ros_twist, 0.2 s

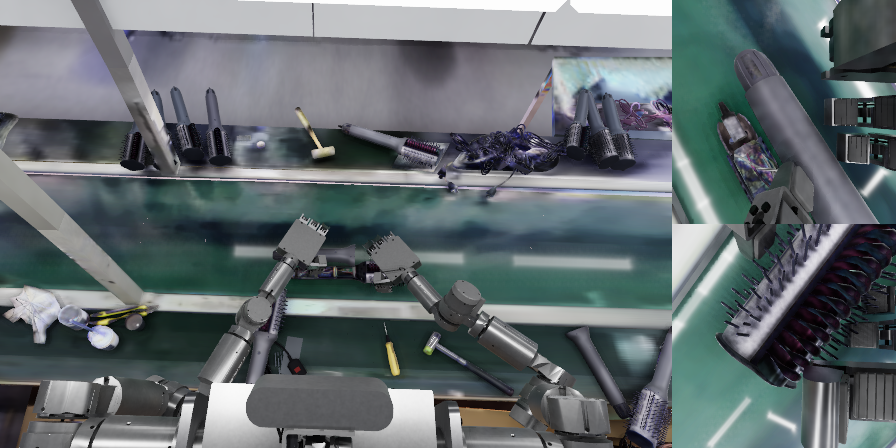R 494 -166 40, -1 -9 -100, -100 -6 2, 84, tips -59 -42 149, -87 -146 147, -51 -145 140, -6 -90 63. L 529 58 79, -3 4 -100, 100 0 -3, 29, tips -56 89 123, -63 131 123, -32 136 121, -11 105 33. Camera -14 -9 1227, 48 -1 -87, 3 -100 2

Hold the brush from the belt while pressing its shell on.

right_twist: {linear: {x: 0.000, y: 0.000, z: 0.000}, angular: {x: 0.00, y: 0.00, z: 0.00}}
right_gripper: {position: 0.050}
right_thumb: {thumb_x: 0.000, thumb_y: 0.000, thumb_z: 0.000}
right_index: {index_x: 0.000, index_y: 0.000, index_z: 0.000}
right_middle: {middle_x: 0.000, middle_y: 0.000, middle_z: 0.000}
right_ring: {ring_x: 0.000, ring_y: 0.000, ring_z: 0.000}
left_twist: {linear: {x: -0.001, y: -0.013, z: -0.010}, angular: {x: 0.00, y: 0.00, z: 0.00}}
left_gripper: {position: 0.027}
left_thumb: {thumb_x: 0.000, thumb_y: 0.000, thumb_z: 0.000}
left_index: {index_x: 0.000, index_y: 0.000, index_z: 0.000}
left_middle: {middle_x: 0.000, middle_y: 0.000, middle_z: 0.000}
left_ring: {ring_x: 0.000, ring_y: 0.000, ring_z: 0.000}
